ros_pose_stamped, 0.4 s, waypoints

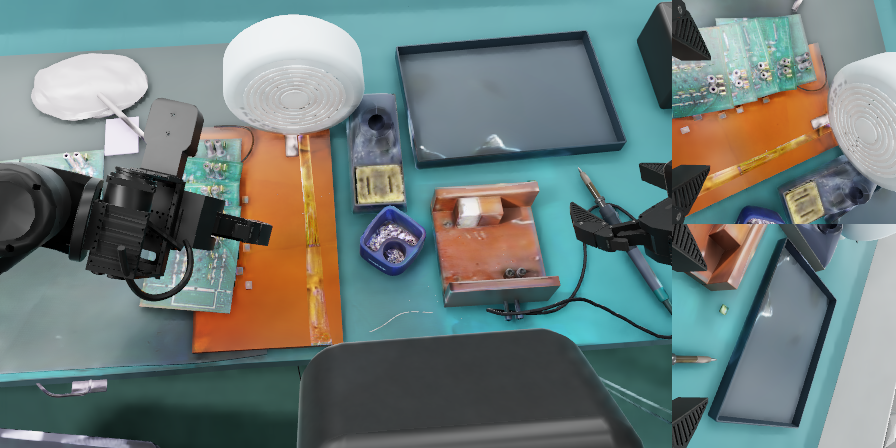R 464 -345 94, 75 26 -61, 41 -91 11, 108. L 419 169 152, 40 -15 -91, -34 -94 1, 94. Camera 30 53 911, 44 -3 -90, -8 -100 0
right_pose: {position: {x: 0.4639, y: -0.3454, z: 0.0937}, orientation: {x: -0.871, y: -0.212, z: -0.442, w: 0.044}}
right_gripper: {position: 0.1078}
left_pose: {position: {x: 0.4192, y: 0.1685, z: 0.1524}, orientation: {x: 0.962, y: -0.169, z: 0.213, w: 0.040}}
left_gripper: {position: 0.0937}

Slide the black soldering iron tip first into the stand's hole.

right_pose: {position: {x: 0.4254, y: -0.3611, z: 0.0546}, orientation: {x: -0.874, y: -0.217, z: -0.433, w: 0.041}}
left_pose: {position: {x: 0.4193, y: 0.1687, z: 0.1524}, orientation: {x: 0.963, y: -0.166, z: 0.209, w: 0.041}}
left_gripper: {position: 0.0945}
